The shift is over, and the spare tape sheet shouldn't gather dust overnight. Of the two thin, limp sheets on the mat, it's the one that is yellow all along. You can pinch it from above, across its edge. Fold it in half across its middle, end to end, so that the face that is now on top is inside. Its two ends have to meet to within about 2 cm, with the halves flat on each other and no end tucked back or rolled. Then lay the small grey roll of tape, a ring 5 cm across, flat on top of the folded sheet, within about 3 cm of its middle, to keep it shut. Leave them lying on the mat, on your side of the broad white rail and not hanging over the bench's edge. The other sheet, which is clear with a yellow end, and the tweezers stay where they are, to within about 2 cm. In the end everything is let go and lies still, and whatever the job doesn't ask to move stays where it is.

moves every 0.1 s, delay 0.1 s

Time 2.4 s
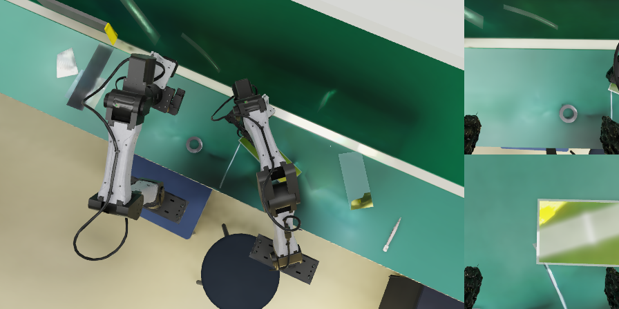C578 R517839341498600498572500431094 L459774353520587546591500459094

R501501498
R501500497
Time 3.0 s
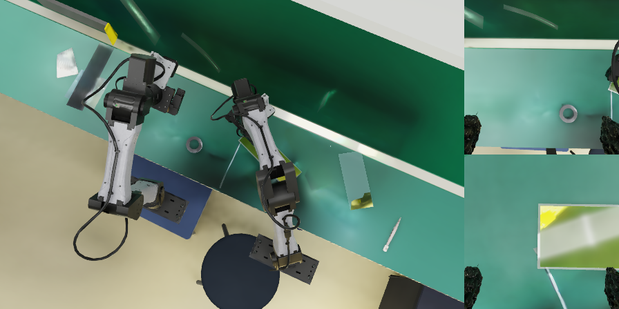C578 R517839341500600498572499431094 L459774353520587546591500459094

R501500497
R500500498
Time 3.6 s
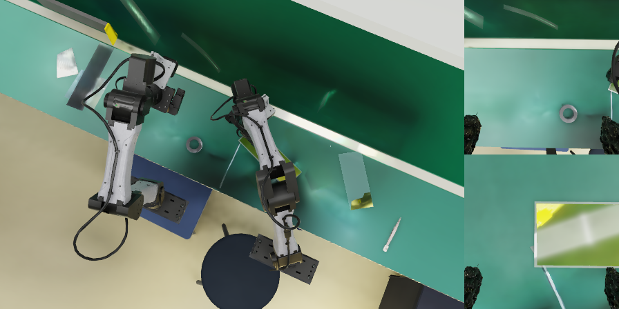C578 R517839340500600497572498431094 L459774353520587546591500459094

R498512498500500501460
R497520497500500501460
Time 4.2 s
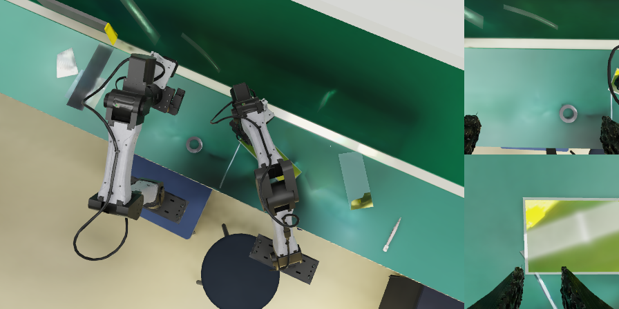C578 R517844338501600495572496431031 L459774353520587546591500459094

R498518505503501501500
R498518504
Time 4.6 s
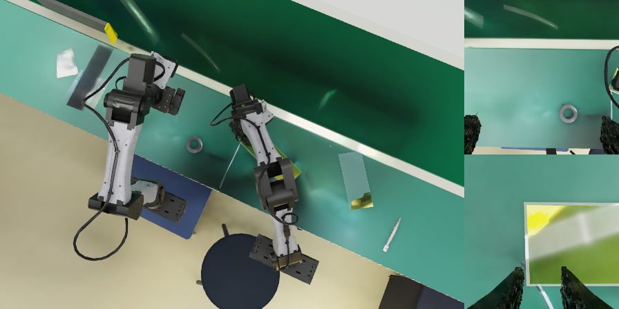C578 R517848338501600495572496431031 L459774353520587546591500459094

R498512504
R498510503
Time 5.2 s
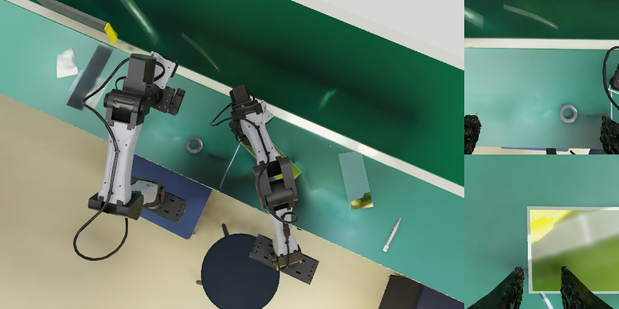C578 R517849339501600496572497431027 L459774353520587546591500459094

R499498502501500501494
R499498502
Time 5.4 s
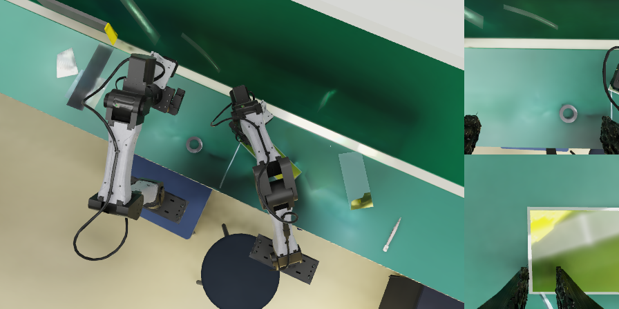C578 R517849339501600496572497431022 L459774353520587546591500459094

R499498501
R499498501
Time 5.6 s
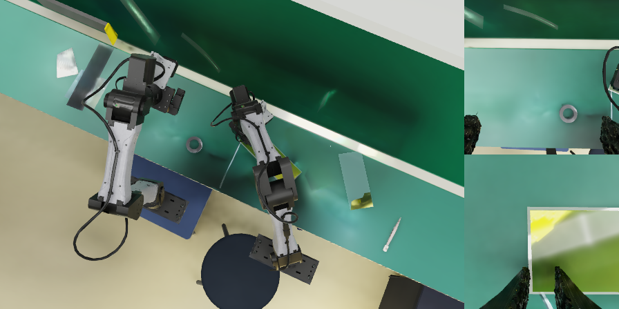C578 R517849339501600496572497431022 L459774353520587546591500459094

R499498501
R499498501
R499498501
R499498502
R499499501
R499499501
R499499501501500501479
R499499501501500501479
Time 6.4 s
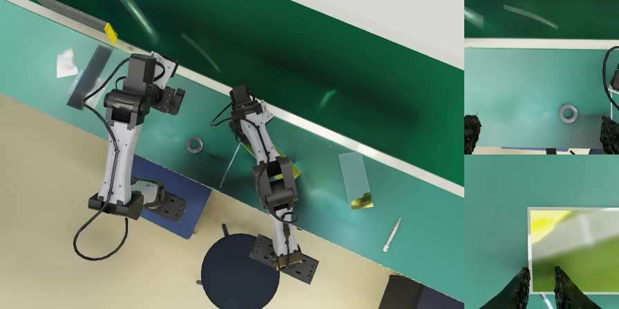C578 R517849339501600496572497431008 L459774353520587546591500459094

R499499501501500501493
R499499500500500501493
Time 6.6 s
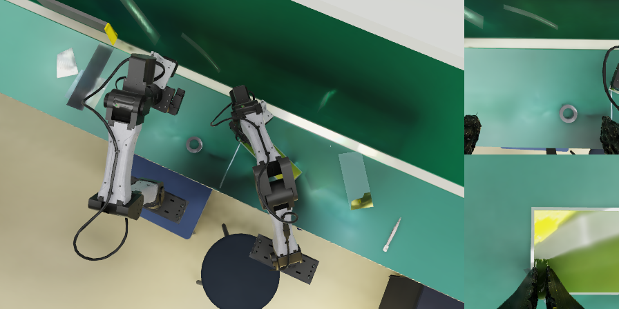C578 R517849339500600497572497431008 L459774353520587546591500459094

R499499500500500501493
hold
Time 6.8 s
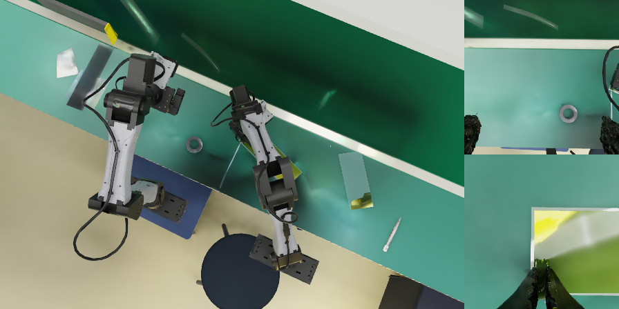C578 R516849339500600497572498431008 L459774353520587546591500459094

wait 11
R501491500 L502512496497500501488
R501483499 L505524492493500503488
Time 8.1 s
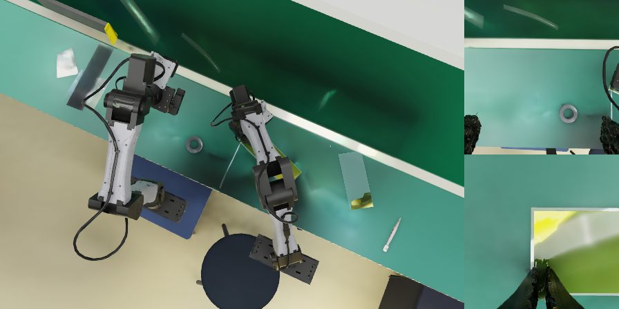C578 R516849339500600497572498431008 L459774353520587545591500459089

R503472496 L507537489491499504493
R505460494 L509539487492499504500
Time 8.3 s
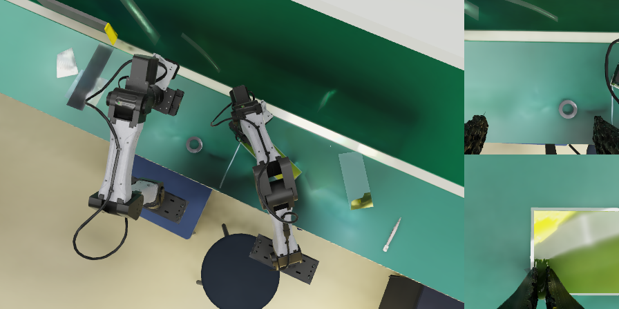C578 R516849339500600496572497431008 L460781351518591538591499458083

R506458494 L506530490496498503500
R511456489 L505525491498498502500
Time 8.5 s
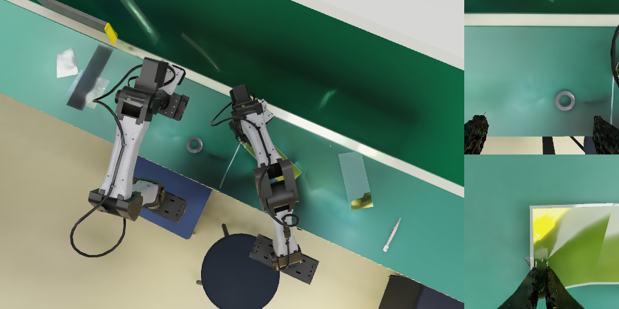C578 R516843339499600498572499431008 L462789348516594531591498458083

R518457482 L505524492499497502500
R520461479 L506525491498498502500
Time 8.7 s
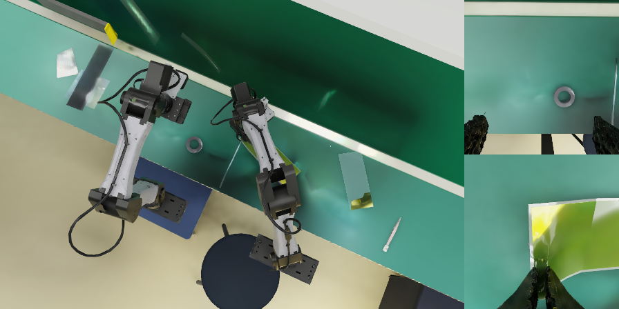C578 R518837338499600499572500430008 L463793347515595529591498458083

R524464474 L507527491497498502500
R527469468497499499493 L507527492497498502500
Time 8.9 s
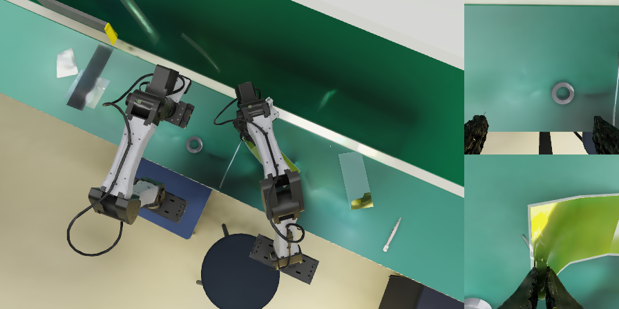C578 R521831336498600501571502430008 L464798345513596525591498458083

R529474464496498498493 L506528492497498502500
R532481461495498498493 L506528491497498503500
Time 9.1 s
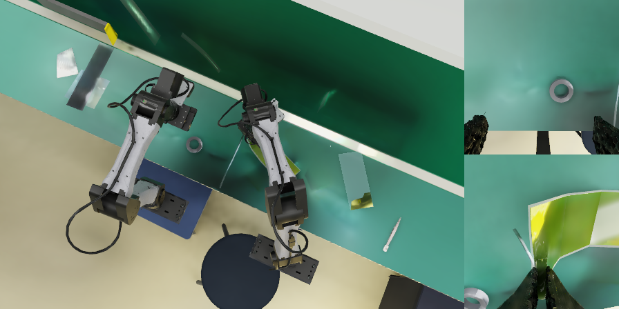C578 R525826332498600501571502429008 L465804343512597521591498458083

R533488461496498498493 L506529491497498503500
R535493459495498499493 L507530491497498503500
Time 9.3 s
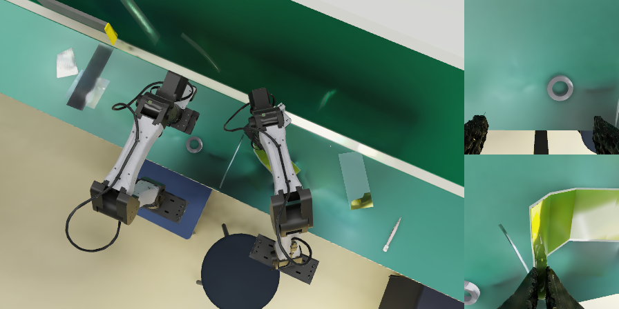C578 R530823327498600500570501429008 L466809341510598518591498458083

R534500460496497499493 L507532491496498503500
R533505463497497499493 L507534491495498503500
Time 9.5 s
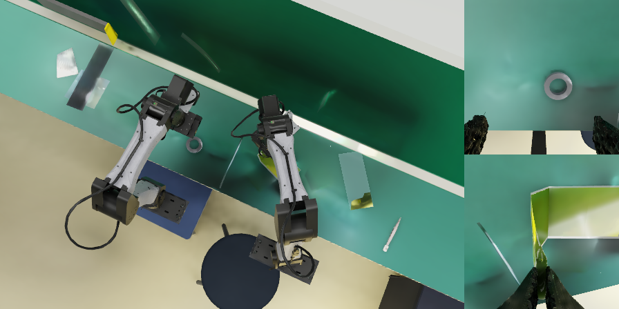C578 R535823321499600499570500428008 L467814339509598515591498459083

R530509466498496499493 L507534492495498503500
R527515473504496503493 L507538491494498504500
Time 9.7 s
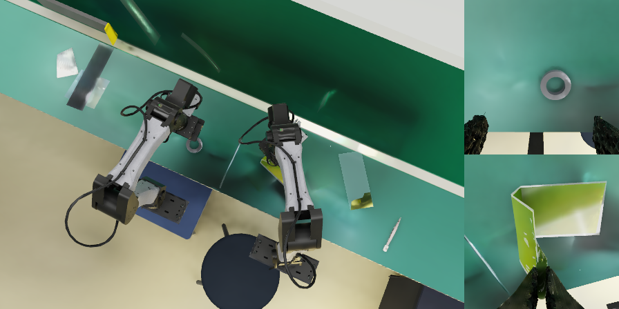C578 R541824313499600495570497428008 L468819338508599512591498459083

R524517481509496506493 L507537491494498504500
R520517486512496508493 L507534491494498504500
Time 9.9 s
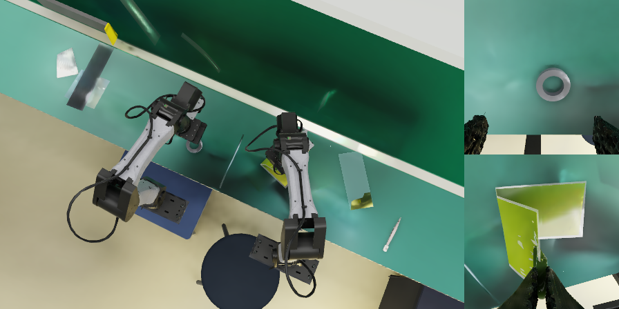C578 R546828307497600496569499428008 L470825336506599508591498459083

R511510499511496507493 L504522495496498503500
R505508506510495506493 L503518495497498502500
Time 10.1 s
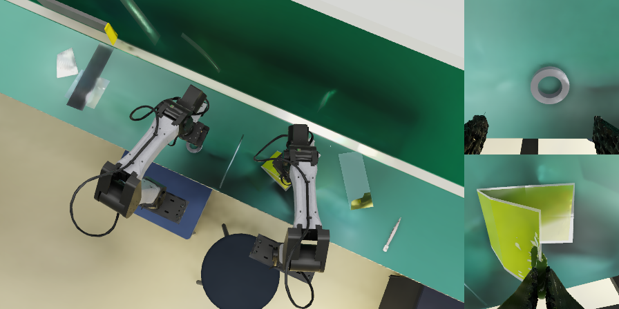C578 R549830304493600500569505427008 L471829335504600505591498459083

R503507508509495505493 L502517495497498502500
R504508503507496504493 L502519492496499503500
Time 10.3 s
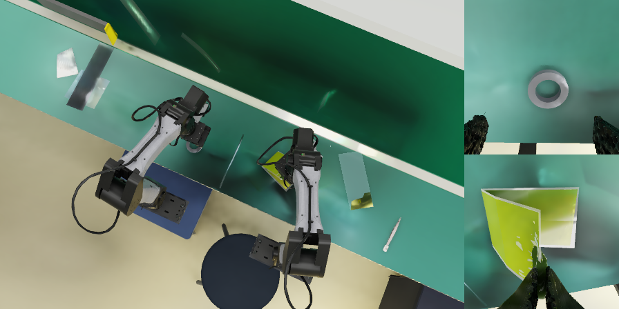C578 R549831305491600503570509429008 L471831335505600505592498460083

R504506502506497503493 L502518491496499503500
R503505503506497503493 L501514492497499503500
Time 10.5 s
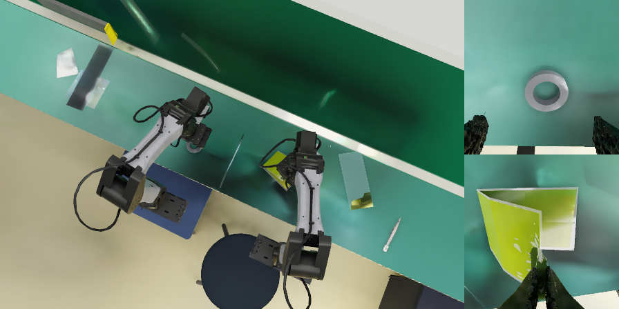C578 R550833304489599505570511429008 L472834334504600503592498460083

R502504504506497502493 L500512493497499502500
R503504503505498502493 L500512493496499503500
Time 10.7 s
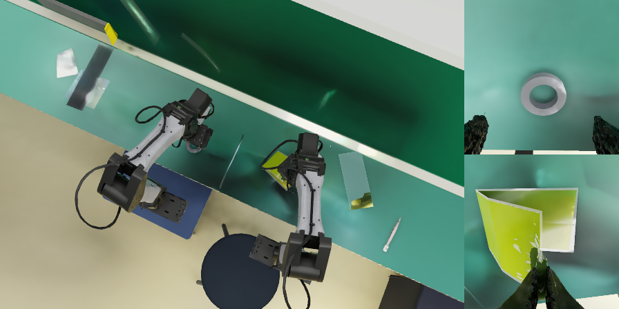C578 R550834304488599506570513430008 L473835334504600504592498461083

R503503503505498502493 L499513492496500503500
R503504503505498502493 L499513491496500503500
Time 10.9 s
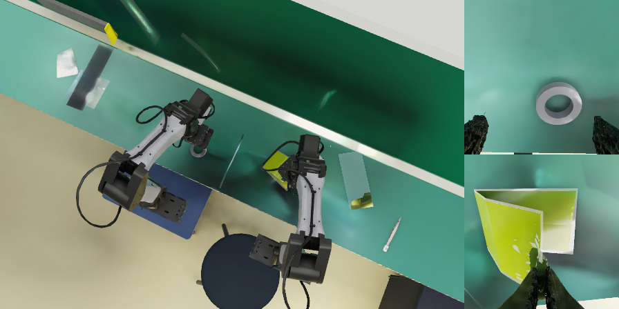C578 R550834303487599507570514430008 L473837334503600502592498461083

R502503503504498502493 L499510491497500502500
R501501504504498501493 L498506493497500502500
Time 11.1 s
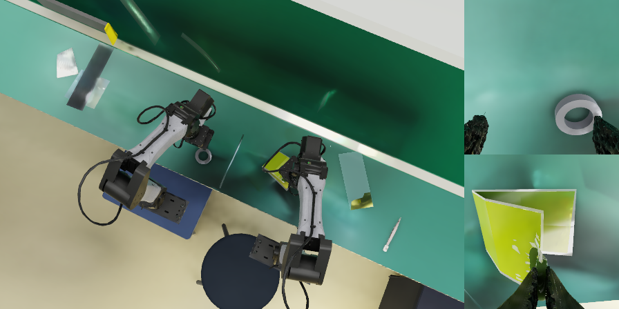C578 R551835303486599508570516430008 L473838334503600502592498461083

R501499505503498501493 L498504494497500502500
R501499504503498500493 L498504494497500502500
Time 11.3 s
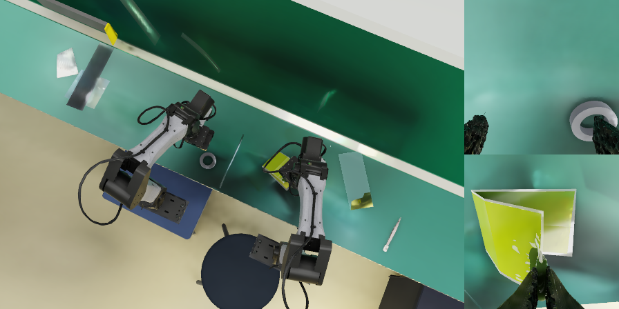C578 R551835303486599509570516430008 L473838334503600502592498461083

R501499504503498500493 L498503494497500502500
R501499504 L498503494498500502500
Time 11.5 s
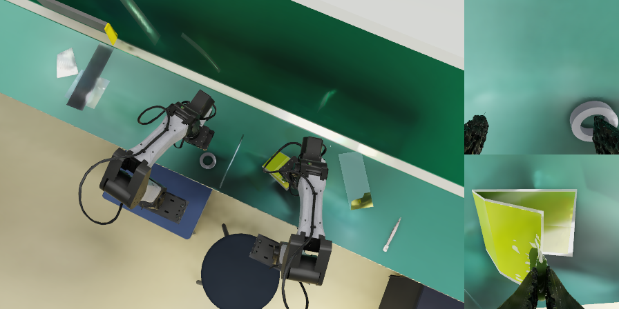C578 R551835303485599509570517431008 L473838334503600502592498461083

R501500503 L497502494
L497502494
